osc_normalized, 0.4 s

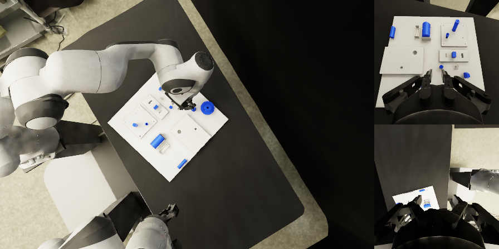R 337 -241 315, 1 1 -100, -100 0 -1, 85. L 588 69 69, -40 -10 -91, -26 97 1, 27. Camera 546 -74 1176, 3 4 -100, 85 -52 0

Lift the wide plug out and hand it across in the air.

[0.000, 0.000, 0.000, 0.000, 0.000, 0.000, -1.00, -0.207, 0.156, -0.008, -0.054, 0.185, 0.004, 0.37]
